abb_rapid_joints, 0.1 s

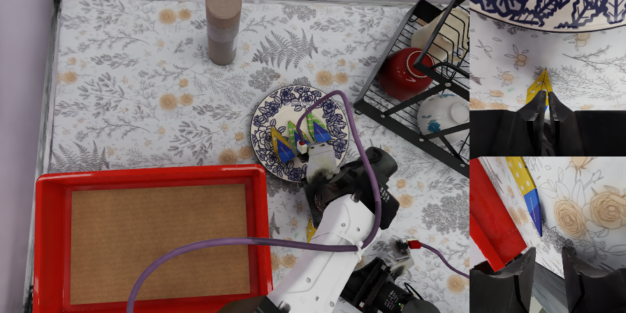R joints 58 73 13 19 2 93, 134 -28 24, 42 62 -66, -37 -54 -75, 32. L joints -45 126 100 -65 0 -60, 264 2 27, -2 1 -100, 27 -96 -2, 5. Camera 294 213 723, 13 -5 -99, 2 -100 5
T_ROB_R: MoveAbsJ [58.3,73.3,13.2,19.4,2.0,92.8], vmax, fine, tool0;
T_ROB_R: g_MoveTo 32.0;
T_ROB_L: MoveAbsJ [-45.1,126.3,99.7,-64.5,0.3,-60.0], vmax, fine, tool0;
T_ROB_L: g_MoveTo 4.6;

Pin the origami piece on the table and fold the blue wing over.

T_ROB_R: MoveAbsJ [57.8,75.4,13.8,21.3,1.5,92.6], vmax, fine, tool0;
T_ROB_R: g_MoveTo 31.2;
T_ROB_L: MoveAbsJ [-44.4,126.4,99.5,-63.8,0.0,-59.3], vmax, fine, tool0;
